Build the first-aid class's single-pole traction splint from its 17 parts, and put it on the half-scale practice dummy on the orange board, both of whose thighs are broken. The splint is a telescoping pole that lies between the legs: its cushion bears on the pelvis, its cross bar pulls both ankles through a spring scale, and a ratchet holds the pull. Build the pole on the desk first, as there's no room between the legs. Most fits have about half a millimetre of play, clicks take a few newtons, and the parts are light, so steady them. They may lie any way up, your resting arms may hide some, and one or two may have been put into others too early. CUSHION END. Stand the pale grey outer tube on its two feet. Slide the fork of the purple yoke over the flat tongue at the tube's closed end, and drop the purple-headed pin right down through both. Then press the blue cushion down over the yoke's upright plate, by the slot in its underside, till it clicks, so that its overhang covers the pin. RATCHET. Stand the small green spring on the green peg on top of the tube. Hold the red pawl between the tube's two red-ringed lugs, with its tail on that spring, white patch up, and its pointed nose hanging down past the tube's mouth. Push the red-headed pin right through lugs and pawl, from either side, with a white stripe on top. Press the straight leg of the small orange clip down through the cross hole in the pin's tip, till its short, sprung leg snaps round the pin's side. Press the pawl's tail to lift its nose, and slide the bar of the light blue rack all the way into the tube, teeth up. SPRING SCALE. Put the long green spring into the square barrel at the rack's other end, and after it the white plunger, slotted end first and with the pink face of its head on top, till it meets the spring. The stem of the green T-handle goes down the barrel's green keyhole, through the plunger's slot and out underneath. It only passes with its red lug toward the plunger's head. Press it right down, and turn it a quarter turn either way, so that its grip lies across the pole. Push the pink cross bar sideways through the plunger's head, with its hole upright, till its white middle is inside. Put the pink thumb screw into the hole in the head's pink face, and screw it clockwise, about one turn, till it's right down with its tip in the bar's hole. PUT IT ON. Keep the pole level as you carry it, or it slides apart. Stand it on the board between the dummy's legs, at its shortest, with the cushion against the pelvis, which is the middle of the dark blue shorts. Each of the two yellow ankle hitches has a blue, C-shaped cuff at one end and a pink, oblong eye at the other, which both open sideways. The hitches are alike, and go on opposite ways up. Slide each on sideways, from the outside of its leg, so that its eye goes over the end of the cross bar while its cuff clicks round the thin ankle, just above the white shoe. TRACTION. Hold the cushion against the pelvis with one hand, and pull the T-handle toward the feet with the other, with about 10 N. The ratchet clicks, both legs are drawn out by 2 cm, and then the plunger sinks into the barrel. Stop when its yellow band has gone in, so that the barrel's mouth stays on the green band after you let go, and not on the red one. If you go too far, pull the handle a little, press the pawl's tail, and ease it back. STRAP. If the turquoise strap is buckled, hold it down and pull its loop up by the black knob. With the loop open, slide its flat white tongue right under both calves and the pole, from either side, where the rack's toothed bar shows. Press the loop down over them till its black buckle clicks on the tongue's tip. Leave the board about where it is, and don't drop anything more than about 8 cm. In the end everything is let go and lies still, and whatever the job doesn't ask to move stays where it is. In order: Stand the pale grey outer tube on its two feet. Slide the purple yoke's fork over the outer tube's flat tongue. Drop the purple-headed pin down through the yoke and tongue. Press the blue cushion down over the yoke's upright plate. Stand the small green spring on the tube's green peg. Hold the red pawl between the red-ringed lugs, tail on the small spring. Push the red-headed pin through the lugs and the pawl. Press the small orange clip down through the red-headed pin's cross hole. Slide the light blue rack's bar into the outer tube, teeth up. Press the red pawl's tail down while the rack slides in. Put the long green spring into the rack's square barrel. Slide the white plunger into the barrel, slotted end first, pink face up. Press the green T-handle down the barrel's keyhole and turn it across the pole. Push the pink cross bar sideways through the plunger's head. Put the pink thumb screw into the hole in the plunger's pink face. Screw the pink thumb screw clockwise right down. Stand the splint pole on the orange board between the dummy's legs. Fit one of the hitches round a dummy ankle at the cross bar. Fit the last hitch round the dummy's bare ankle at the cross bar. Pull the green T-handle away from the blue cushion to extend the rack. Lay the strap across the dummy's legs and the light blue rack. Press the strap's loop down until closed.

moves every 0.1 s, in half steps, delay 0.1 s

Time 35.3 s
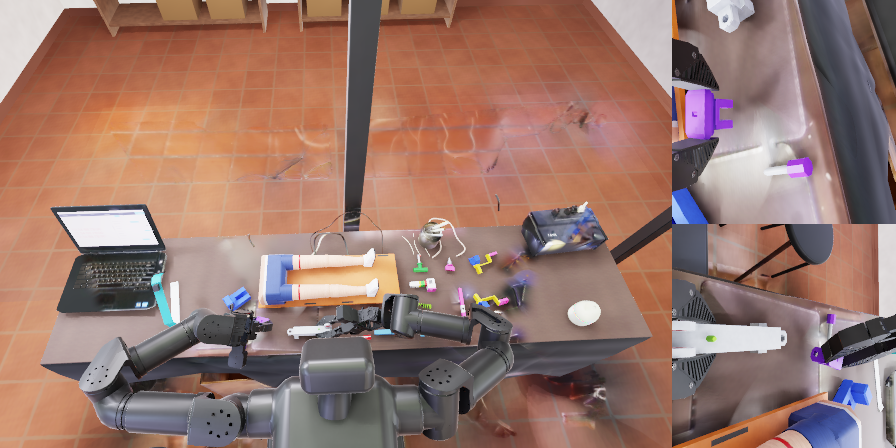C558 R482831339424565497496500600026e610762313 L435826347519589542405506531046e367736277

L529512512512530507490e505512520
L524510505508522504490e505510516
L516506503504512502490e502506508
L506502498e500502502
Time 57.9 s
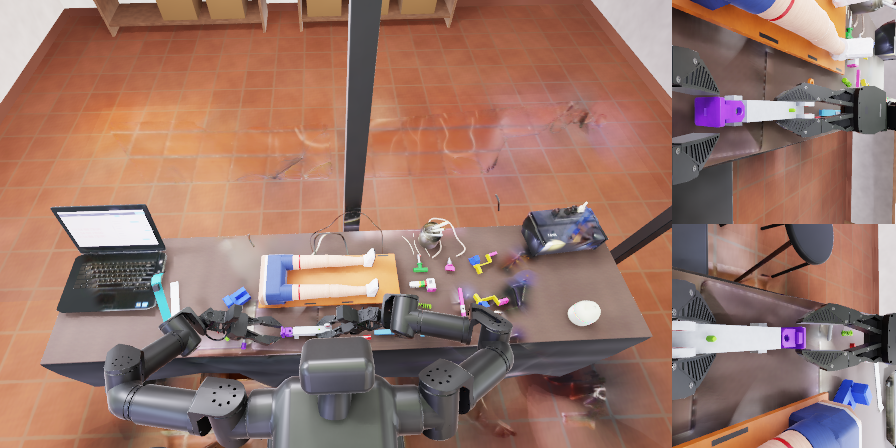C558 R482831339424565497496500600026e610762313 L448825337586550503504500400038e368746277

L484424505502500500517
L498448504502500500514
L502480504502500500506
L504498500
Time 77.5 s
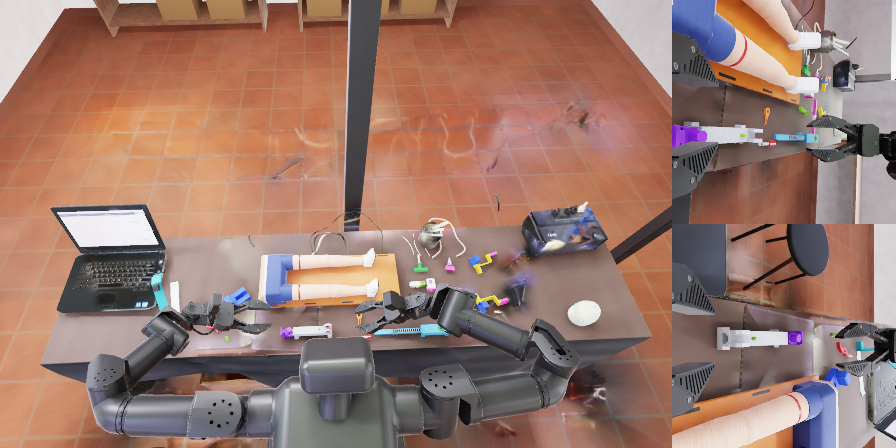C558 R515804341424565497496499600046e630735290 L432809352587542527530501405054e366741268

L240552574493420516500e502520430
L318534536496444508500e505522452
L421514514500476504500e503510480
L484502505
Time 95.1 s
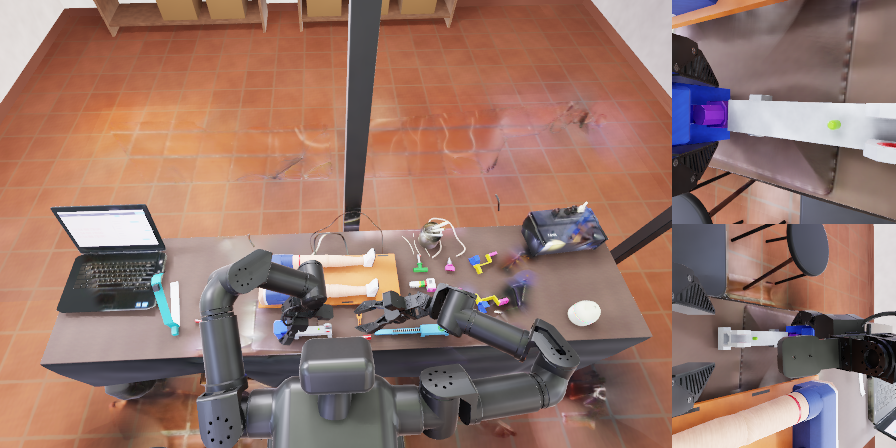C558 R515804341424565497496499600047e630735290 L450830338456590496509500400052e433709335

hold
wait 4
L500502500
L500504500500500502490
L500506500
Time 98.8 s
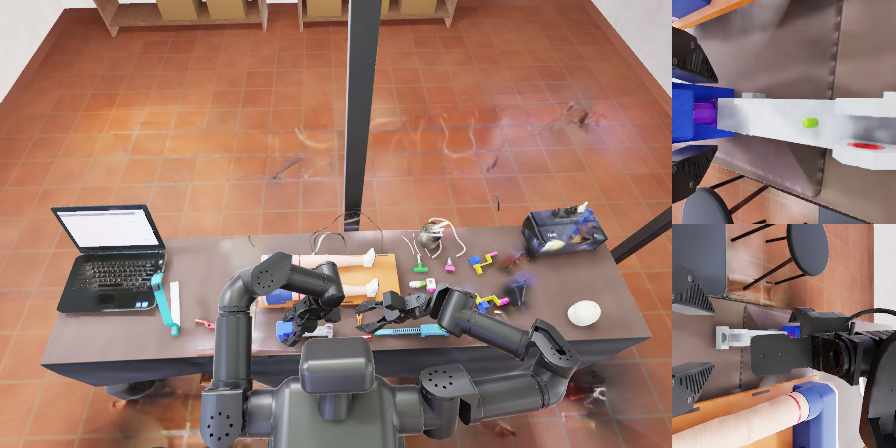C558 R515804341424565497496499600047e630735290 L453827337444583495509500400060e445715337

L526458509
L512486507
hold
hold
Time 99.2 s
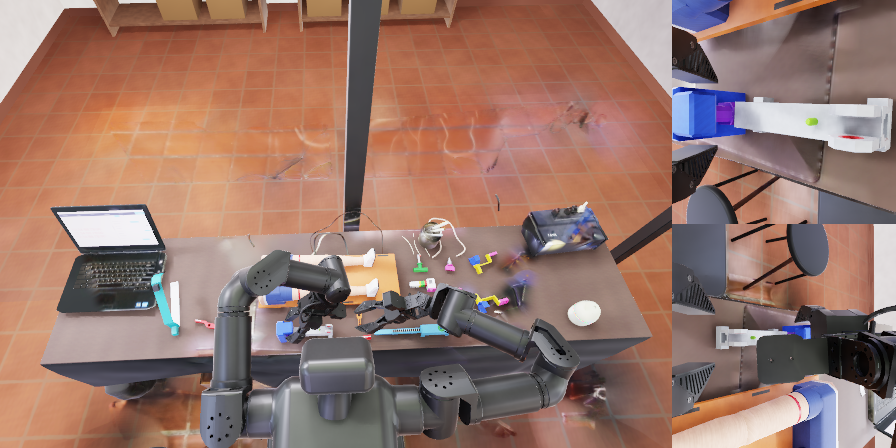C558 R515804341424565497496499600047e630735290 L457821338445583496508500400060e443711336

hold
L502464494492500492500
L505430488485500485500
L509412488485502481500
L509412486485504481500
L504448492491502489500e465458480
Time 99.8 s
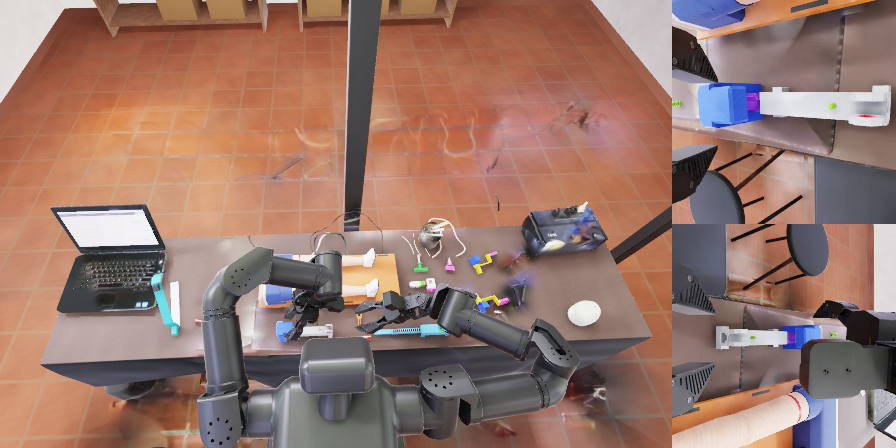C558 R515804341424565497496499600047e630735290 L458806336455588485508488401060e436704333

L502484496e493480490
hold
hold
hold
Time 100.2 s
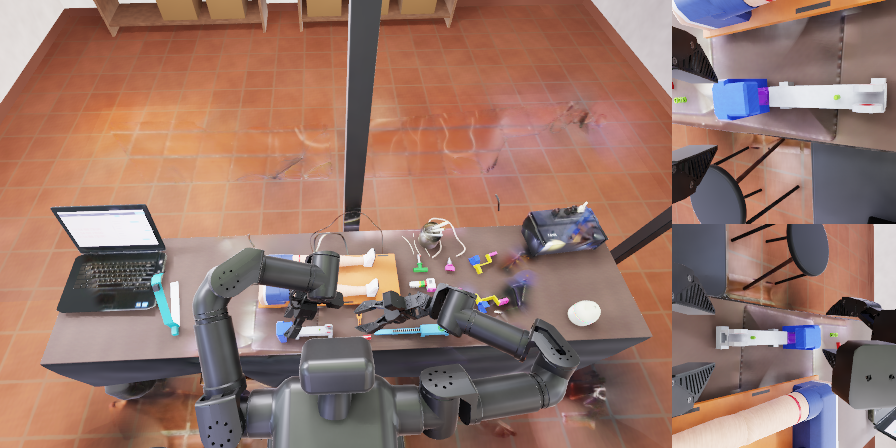C558 R515804341424565497496499600047e630735290 L458804335456588485507486401060e432700331

hold
L498502500500500498500e492500500
L494504504500498494500e474502497
L489508509501494486500e448506493
L485510509501488480500e425510488
L481512509501486474500e407516481
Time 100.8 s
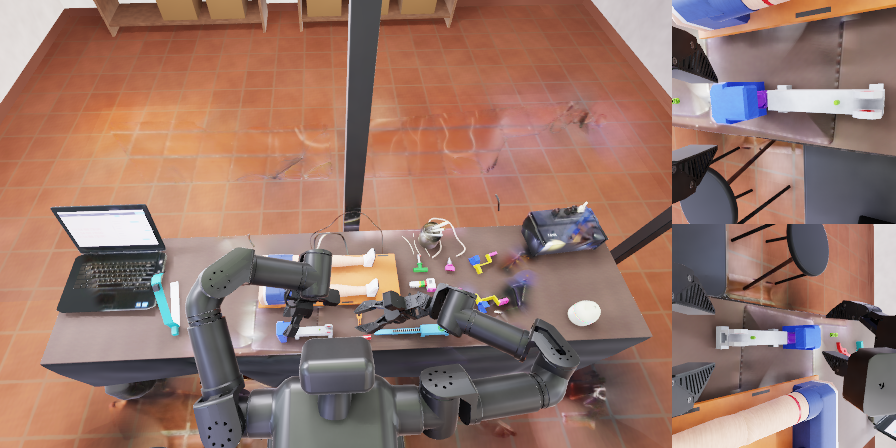C558 R515804341424565497496499600047e630735290 L456805337464592484510487401060e423701329

L479516513504484470500e393522472
L479516509504482468500e386530460
L477516509506480466500e383538448
L479514509508480464500e381544433
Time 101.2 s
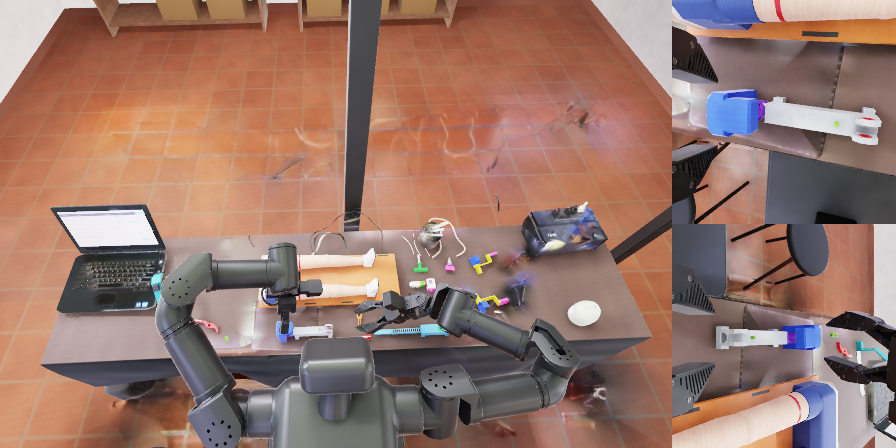C558 R515804341424565497496499600047e630735290 L452808340488598484520487403060e401707321

L481510509512478465500e386548422
L484506503512478465500e397552412
L484504503512480467500e409554405
L486502501512480469500e425552404
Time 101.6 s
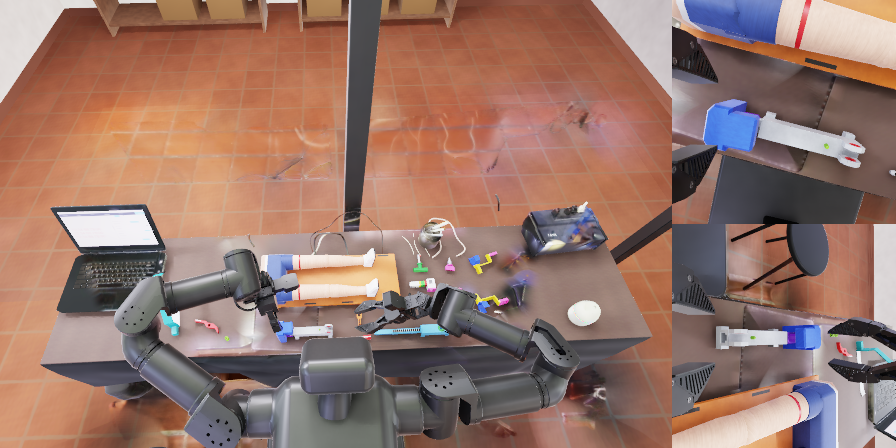C558 R515804341424565497496499600047e630735290 L448810342514599493531489406060e381716305

L488500499514482473500e439548407
L488498499513484477500e453544413
L492496500511486481500e468538428
L494496500507488486500e479528447
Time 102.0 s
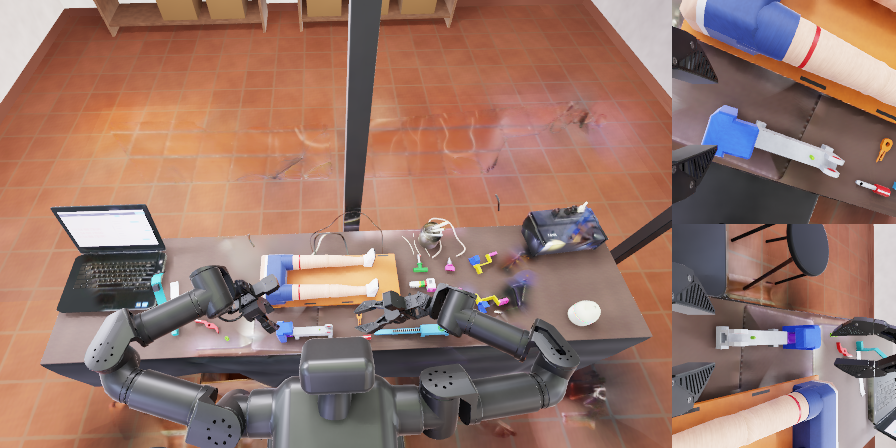C558 R515804341424565497496499600047e630735290 L446809343532595505541491409060e370725289

L496498500504494492500e490516469
Le497506488
hold
hold
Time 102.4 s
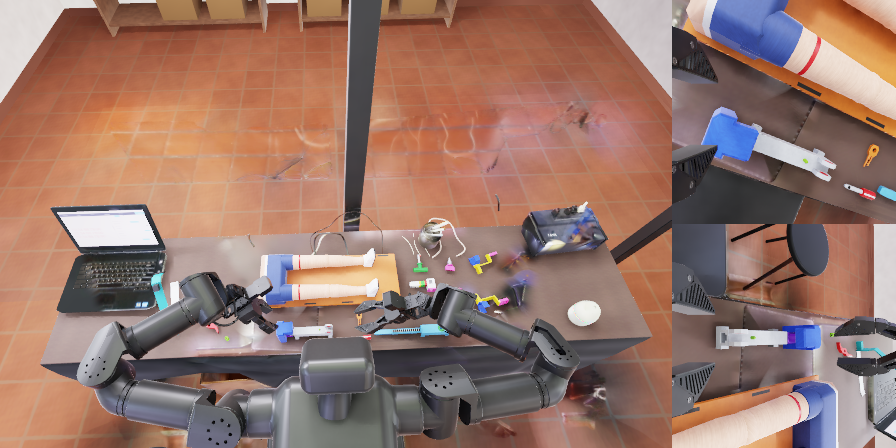C558 R515804341424565497496499600047e630735290 L446809343534594507543491410060e368728283

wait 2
L494502502500496498500e496506492
L478512505502490496500e490522467
L452528507504480492500e486540433
L424540500506472492500e485548401
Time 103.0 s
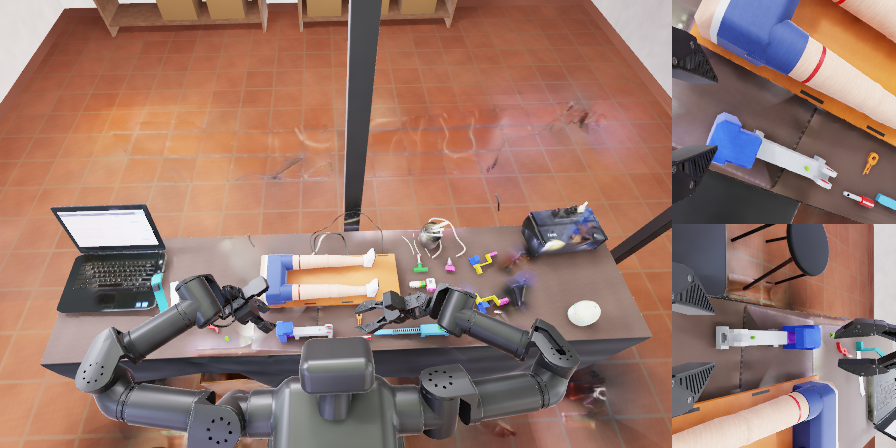C558 R515804341424565497496499600047e630735290 L441811344536592512549492413060e367732275

L393550486506464496500e491544375
L370554467504462502500e503532364
L361552448502462508500e513516367
L365542439499468512500e523498381
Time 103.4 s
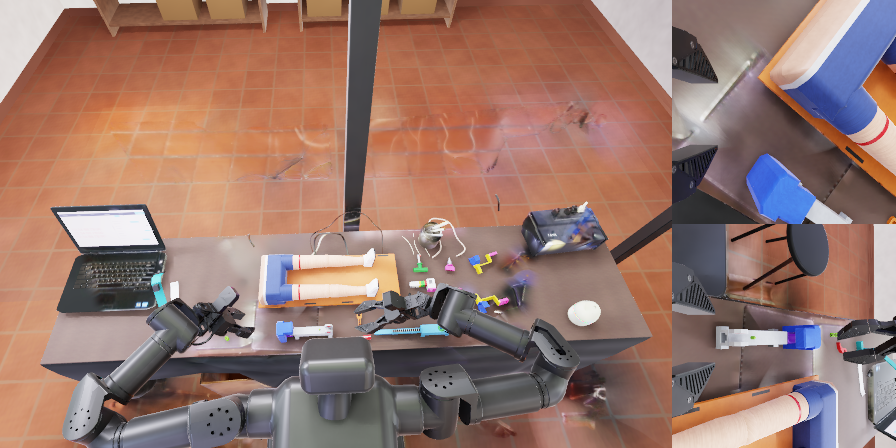C558 R515804341424565497496499600047e630735290 L415821340530592526570497428060e367738252

L387530440497476512500e523490407
L428518456497484510500e517490443
L471506480500492504500e507494476
L494500496
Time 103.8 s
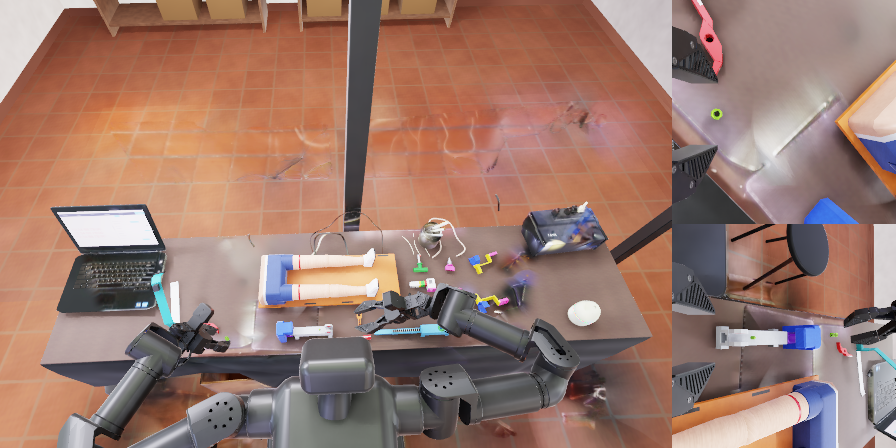C558 R515804341424565497496499600047e630735290 L399825331521594528578501437060e370737238

hold
hold
hold
L500510502500500502465
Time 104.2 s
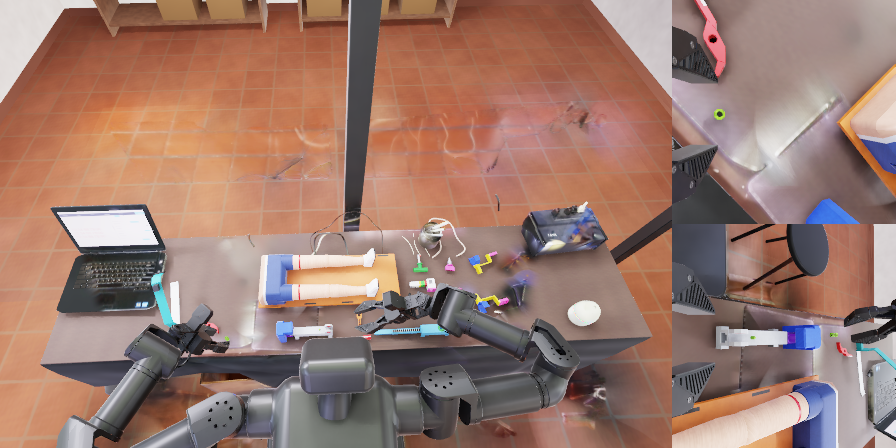C558 R515804341424565497496499600047e630735290 L399825331521594528578501438060e370737238

L502522502498502502465
L506528500498502500473
L504526502498500500489
L502520502
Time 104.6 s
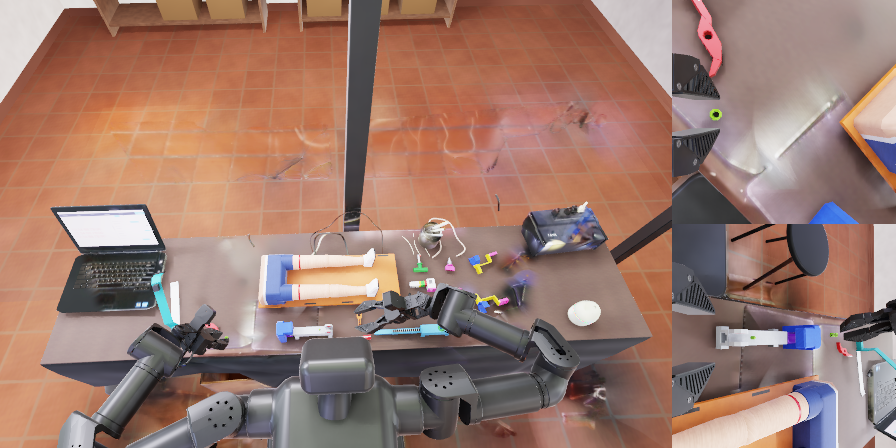C558 R515804341424565497496499600047e630735290 L400829332520594527578501437027e369737240

L502518504
L502518506
L504518504
L502514504
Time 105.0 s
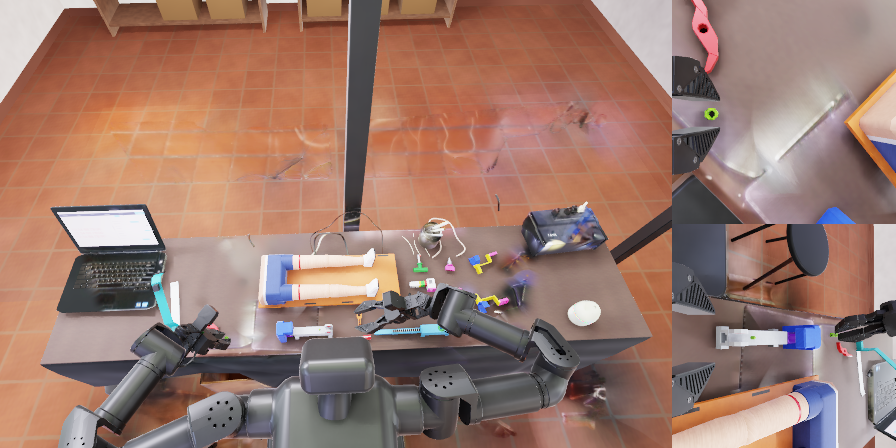C558 R515804341424565497496499600047e630735290 L401833333520594527578501437026e369738242

L502512502
L502510504
L500508502
L498506502
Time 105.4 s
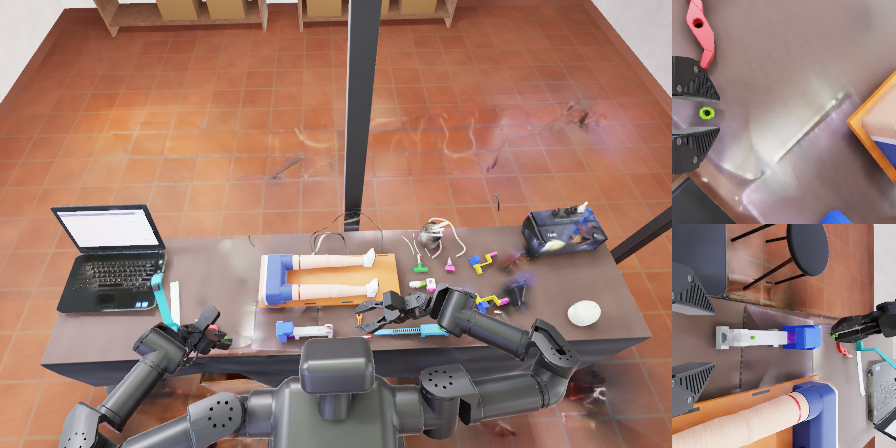C558 R515804341424565497496499600047e630735290 L401834333521594527578501437026e368738243

L498504502500498500485
L498502502500500500485
L498502500500500500488
L500502500500500500495
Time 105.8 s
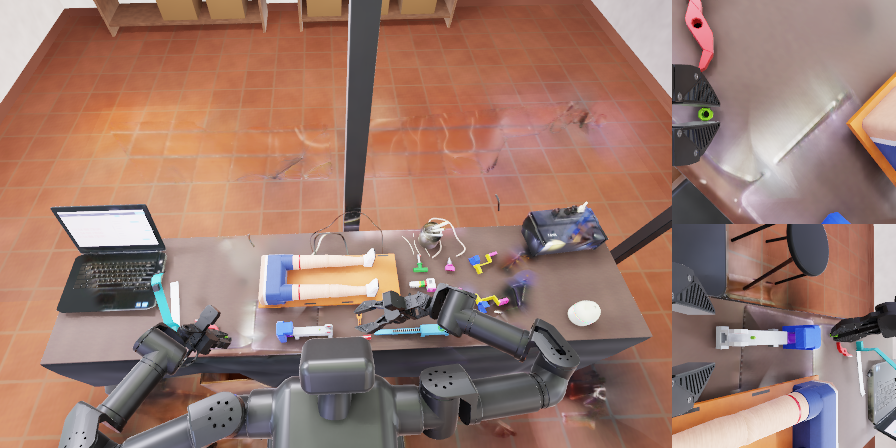C558 R515804341424565497496499600047e630735290 L401835333521594527578501437012e368738243

hold
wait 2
L498500500500500500494
L498500500500500500494
L500500500500500500494
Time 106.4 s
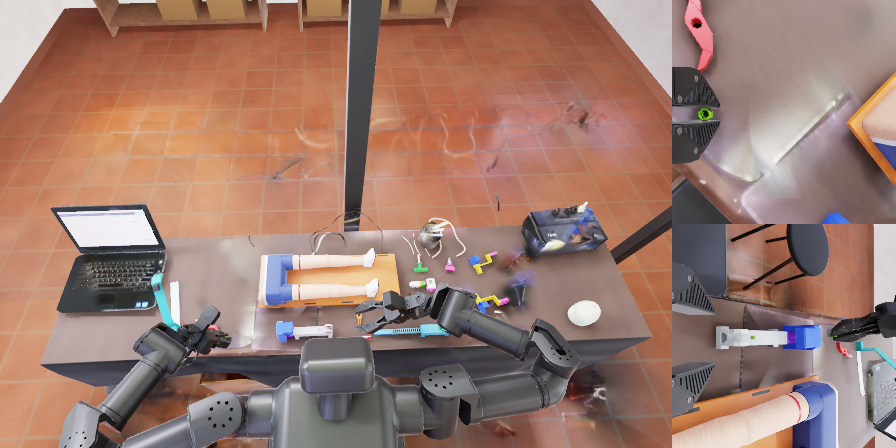C558 R515804341424565497496499600047e630735290 L401835333521594527578501437012e368738243

hold
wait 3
L500496500
L500490500
L500476500
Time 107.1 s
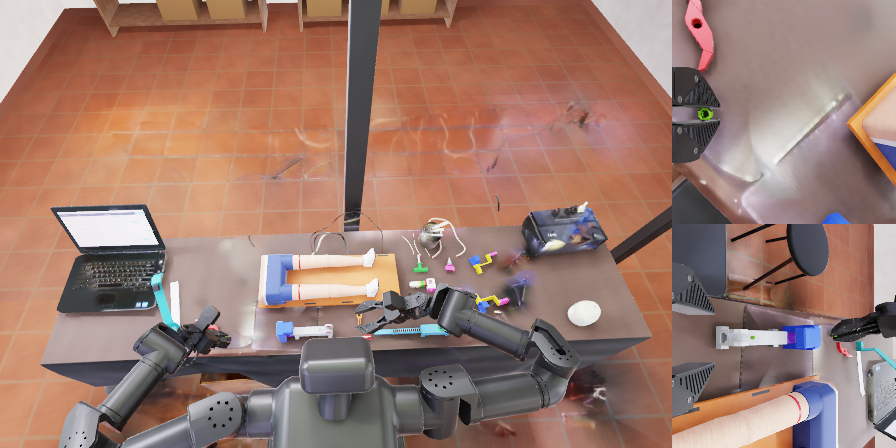C558 R515804341424565497496499600047e630735290 L401835333521594527578501437012e368738243

L502464502
L500472504
L500488504
L500496502
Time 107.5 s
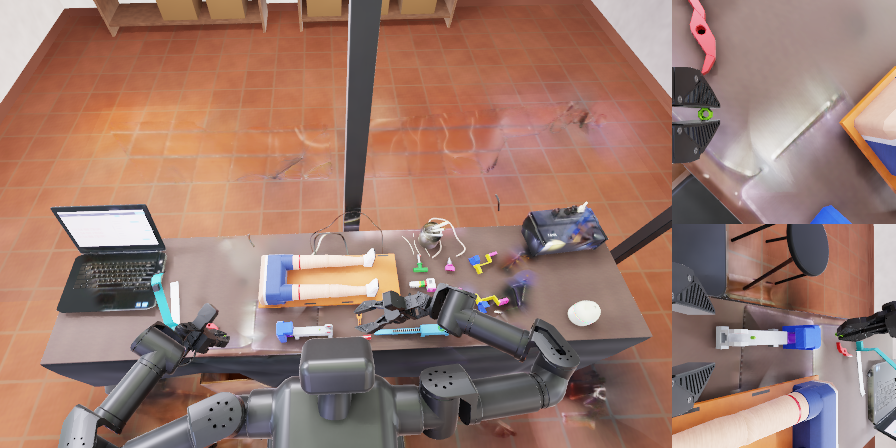C558 R515804341424565497496499600047e630735290 L401830333521594527578501437012e368738243

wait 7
L511496511502504500490e497500512
L544482536504516498490e488498543
L589464565506532496490e481496587
L628448581508546496490e481492621
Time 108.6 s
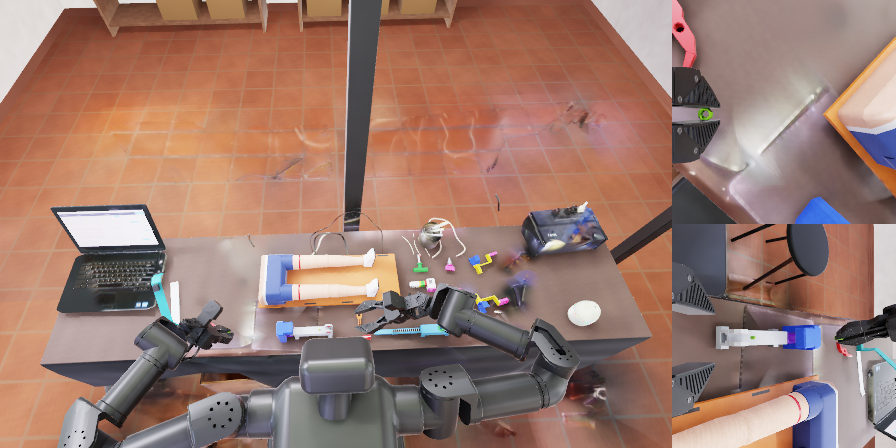C558 R515804341424565497496499600047e630735290 L410827340525593526570501429012e367737252

L656440579510554497490e492488644
L675436564510558497490e506484651
L678438540508558494490e520482645
L661444517506552496490e529480626
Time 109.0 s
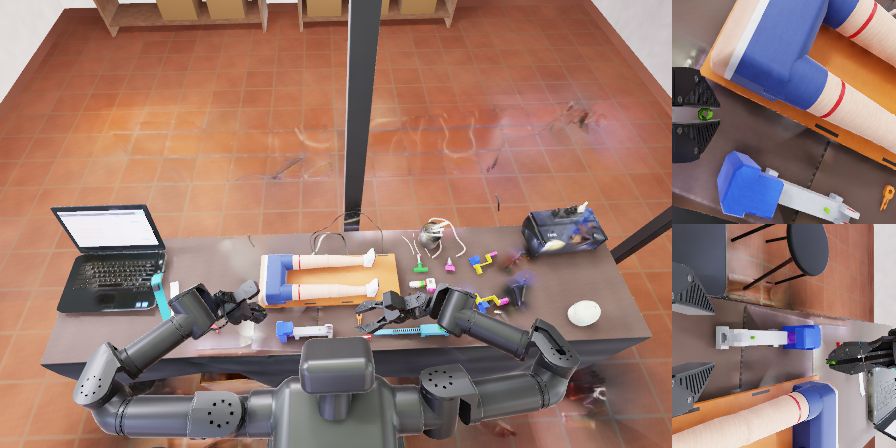C558 R515804341424565497496499600047e630735290 L444814352537591520537505407012e367735278

L624456505506540498490e531480598
L576474498504524498490e523488559
L530490498502510498490e509496523
L508498498
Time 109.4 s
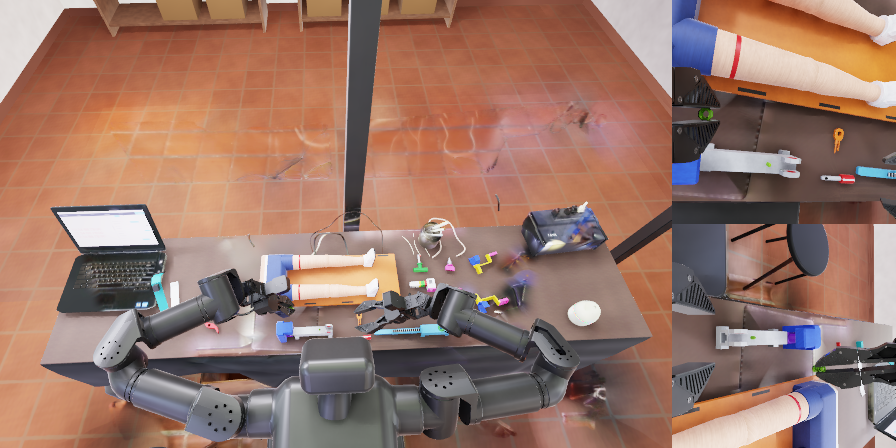C558 R515804341424565497496499600047e630735290 L461808352542590515518508402012e371732293

hold
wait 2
L516506497498502500490e507498516
L551518487496508502490e523494549
L582534472494512506490e547486585
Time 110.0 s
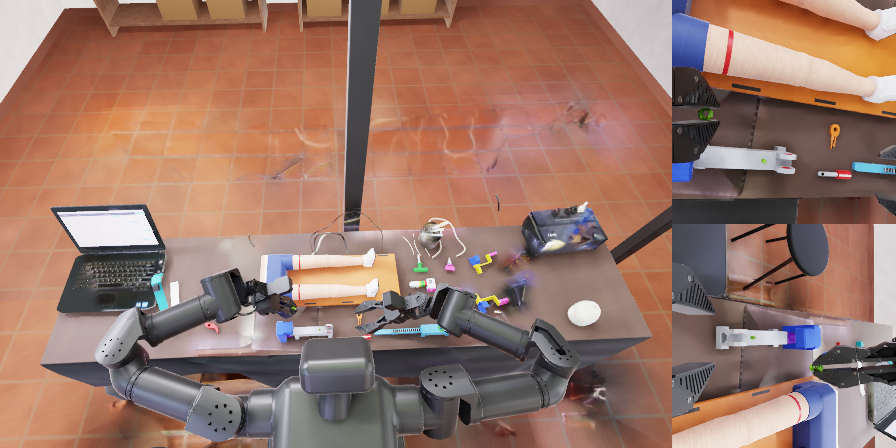C558 R515804341424565497496499600047e630735290 L466809351542590513516506402012e375731299

L595546455491514510490e567482602
L585552447491516514490e577480600
L561548451493514516490e574482582
L532532470495508512490e551488551
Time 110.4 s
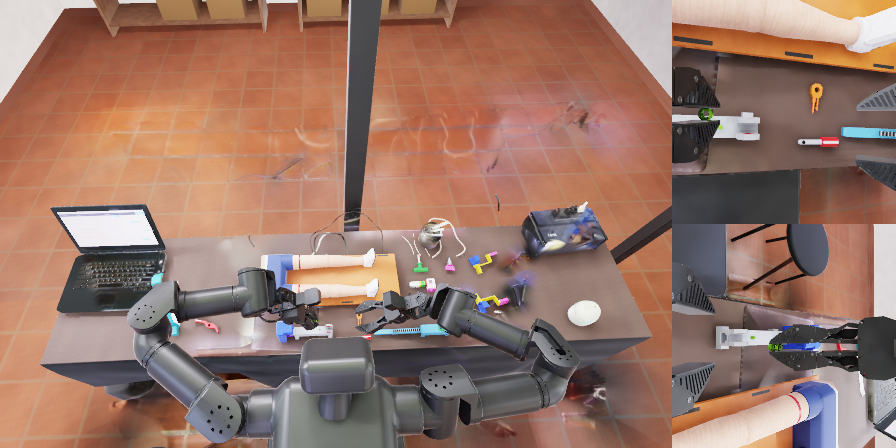C558 R515804341424565497496499600047e630735290 L484819341536593503505501400012e386728315

L509514490500502506490e523494521
L498504502
L498502502
hold
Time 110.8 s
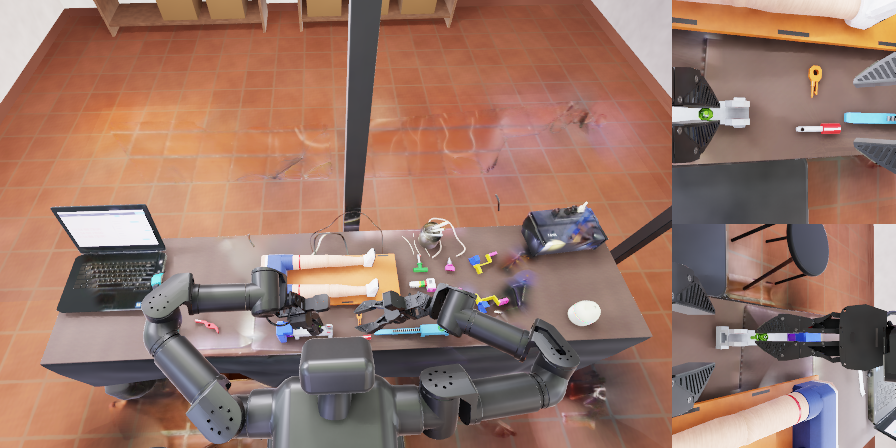C558 R515804341424565497496499600047e630735290 L485820339534594503504501400012e390727319

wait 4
L498502502
L498504502
L500506500
L500506500
L502506500
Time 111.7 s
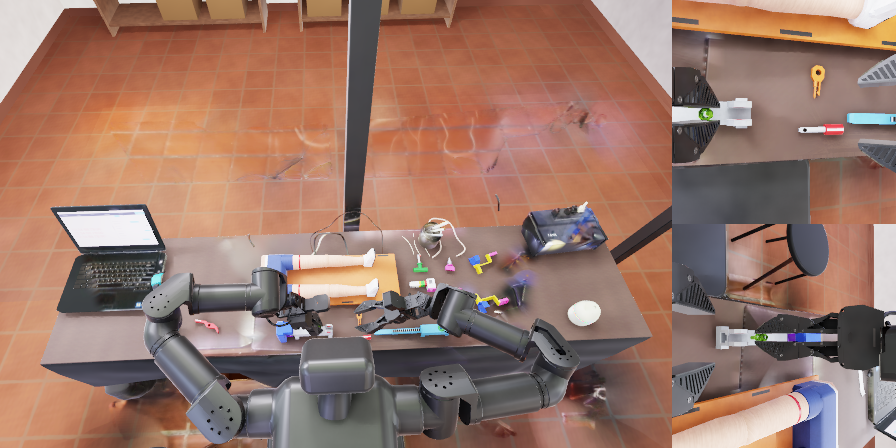C558 R515804341424565497496499600047e630735290 L485821340533594503504501400012e390727319

L502506500
L502508498
L500508500
L500506500
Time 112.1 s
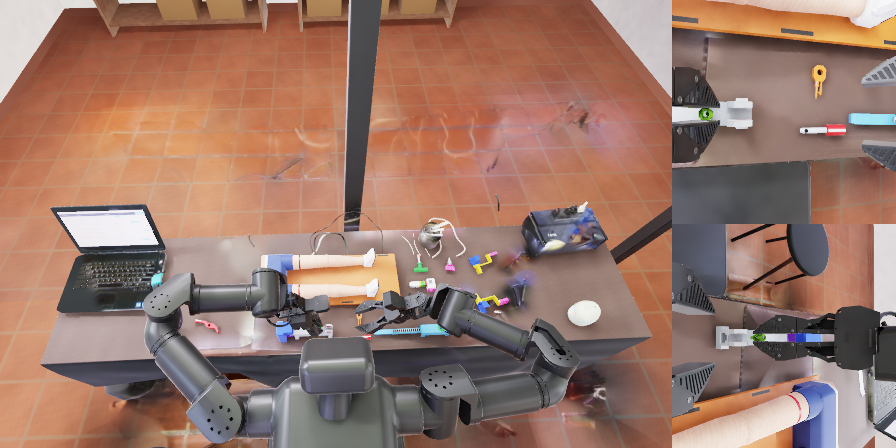C558 R515804341424565497496499600047e630735290 L485822340533594503504502400012e390728320

L500506500
L500506498
L500506498
L502508498
